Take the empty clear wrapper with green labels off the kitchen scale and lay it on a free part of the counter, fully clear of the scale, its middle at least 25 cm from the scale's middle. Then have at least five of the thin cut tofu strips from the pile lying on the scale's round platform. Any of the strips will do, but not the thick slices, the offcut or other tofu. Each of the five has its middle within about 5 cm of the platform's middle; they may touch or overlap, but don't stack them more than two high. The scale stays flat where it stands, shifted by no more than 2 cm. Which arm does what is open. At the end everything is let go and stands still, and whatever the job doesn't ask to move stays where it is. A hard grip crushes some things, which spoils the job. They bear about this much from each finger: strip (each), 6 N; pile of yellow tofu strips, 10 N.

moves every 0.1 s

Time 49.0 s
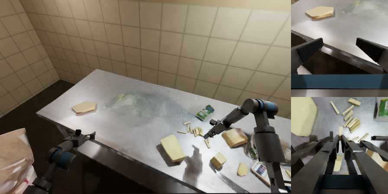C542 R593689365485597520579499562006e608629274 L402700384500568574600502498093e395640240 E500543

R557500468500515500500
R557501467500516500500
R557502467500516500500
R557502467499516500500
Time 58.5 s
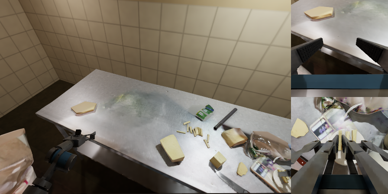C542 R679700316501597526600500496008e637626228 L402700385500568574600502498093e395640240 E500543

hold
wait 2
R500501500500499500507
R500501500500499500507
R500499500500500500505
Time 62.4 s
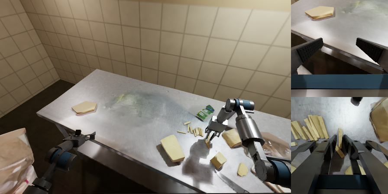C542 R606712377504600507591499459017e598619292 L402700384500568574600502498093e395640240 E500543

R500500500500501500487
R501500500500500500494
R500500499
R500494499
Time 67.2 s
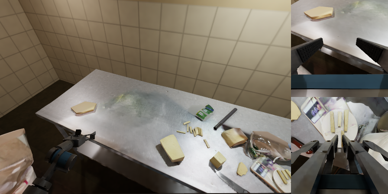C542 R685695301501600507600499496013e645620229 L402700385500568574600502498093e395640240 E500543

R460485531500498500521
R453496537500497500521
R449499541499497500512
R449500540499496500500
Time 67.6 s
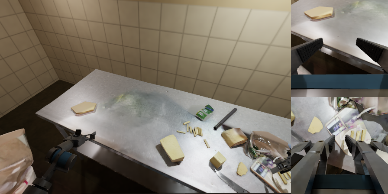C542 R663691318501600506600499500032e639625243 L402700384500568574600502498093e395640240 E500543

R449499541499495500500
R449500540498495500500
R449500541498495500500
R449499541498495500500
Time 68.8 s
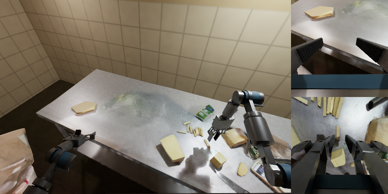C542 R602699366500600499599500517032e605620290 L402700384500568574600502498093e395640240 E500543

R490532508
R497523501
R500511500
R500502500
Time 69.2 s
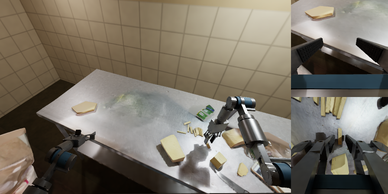C542 R601707367500600499599500516032e603620290 L402700384500568574600502498093e395640240 E500543

hold
hold
hold
R500504501500500500490
R500507501500500500490
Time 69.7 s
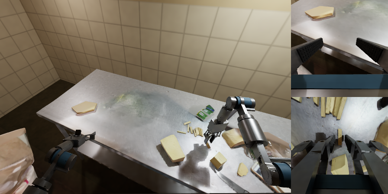C542 R600707368500600499599500516029e602620291 L402700384500568574600502498093e395640240 E500543

R500509501500500500493
R500510500
R500508500
R500506500
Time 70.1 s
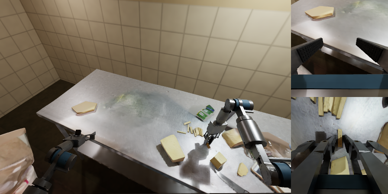C542 R600711368500600499599500516023e602620291 L402700384500568574600501498093e395640240 E500543

R500504500
R500503500
R500501500500500500487
R500501500500500500487
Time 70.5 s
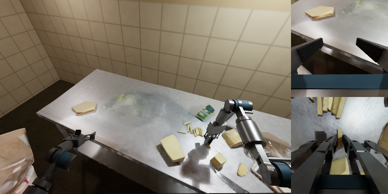C542 R600712368501600499599500516017e602620291 L402700384500568574600502498093e395640240 E500543

R500500500500500500493
hold
R500494499
R500487500
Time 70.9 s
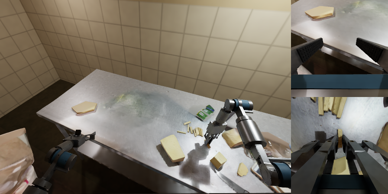C542 R600711368501600499599500516011e602620291 L402700384500568574600502498093e395640240 E500543

R501475499
R503464498
R507465495
R510468493
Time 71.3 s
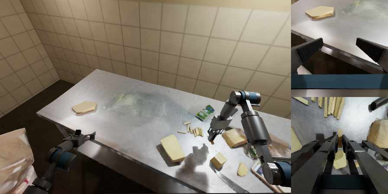C542 R602696366501600499599499517011e604620291 L402700384500568574600502498093e395640240 E500543

R507482496
R502496499
hold
hold
R511498491
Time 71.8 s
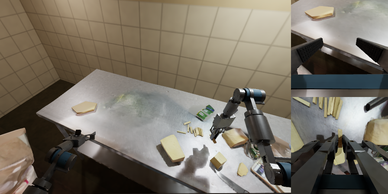C542 R604693365501600499599499517011e606620289 L402700384500568574600502498093e395640240 E500543

R522495481
R536493469500503500500
R546491462500504500500
R552495457500504500500
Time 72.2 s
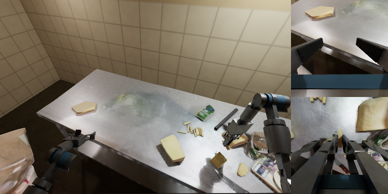C542 R620690352500600499599500513011e616624279 L402700384500568574600502498093e395640240 E500543

R552497455500505500500
R553499454499505500500
R553501455500505499500
R554501454500506499500
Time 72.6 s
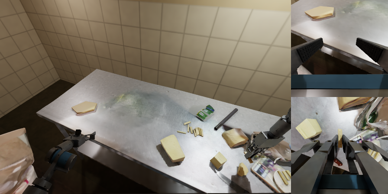C542 R639689335501600500600499507011e629627263 L402700384500568574600502498093e395640240 E500543

R552501454499505500500
R553501455500505500500
R553501455500505500500
R552502454499504500500
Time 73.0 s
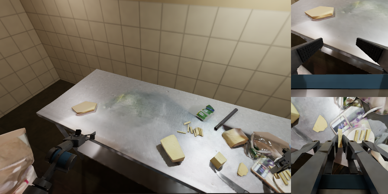C542 R661689315500600499600500500011e640624246 L402700385500568574600502498093e395640240 E500543

R552503454499503500500
R543515462
R534527469
R518526483
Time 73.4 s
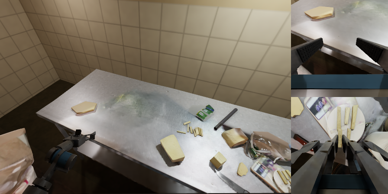C542 R681697298500600499600500497011e646620232 L402700385501568574600502498093e395640240 E500543

R505522495
R500514500
R500507500
R500503500
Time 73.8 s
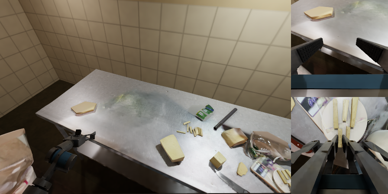C542 R682701298500600499600500497011e645621231 L402700385500568574600502498093e395640240 E500543

hold
hold
hold
R500501501500500500506
R500501501500500500506
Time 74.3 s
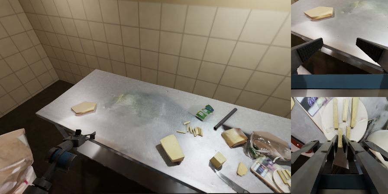C542 R681702298500600499600500497013e645621231 L402700385500568574600502498093e395640240 E500543

R500499500500500500505
hold
R500491500
R500483500
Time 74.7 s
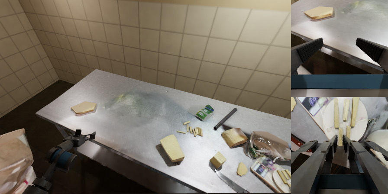C542 R681700298500600499600500498016e645620231 L402700385500568574600502498093e395640240 E500543

R499469499
R497458497
R490454485500500499540
R482453474500500499540
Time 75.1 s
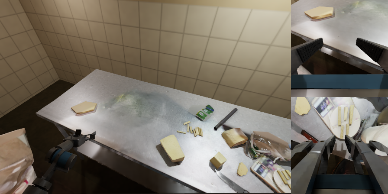C542 R678681293501600499600499497038e648617227 L402700385500568574600502498093e395640240 E500543

R478468468500500500530
R476481465500500501511
R480489471
R486495480
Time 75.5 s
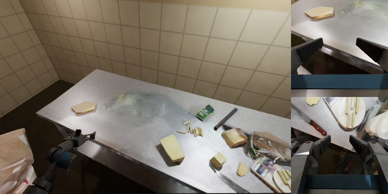C542 R669672281501600499600499497058e646616217 L402700385501568574600502498093e395640240 E500543

R493498490
R498500498
hold
hold
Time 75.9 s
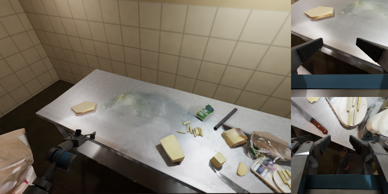C542 R668672279501600499600499497058e645616215 L402700385501568574600502498093e395640240 E500543

hold
hold
hold
hold
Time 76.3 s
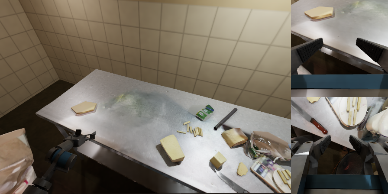C542 R668672279501600499600499497058e645616215 L402700385501568574600502498093e395640240 E500543

hold
hold
hold
hold
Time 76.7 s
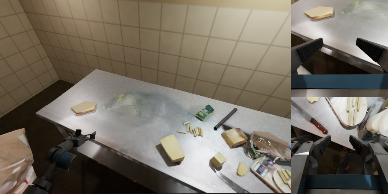C542 R668672279501600499600499497058e645616215 L402700385501568574600502498093e395640240 E500543

hold
hold
hold
hold
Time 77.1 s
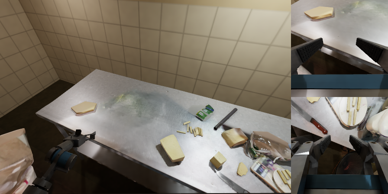C542 R668672279501600499600499497058e645616215 L402700385501568574600502498093e395640240 E500543

done
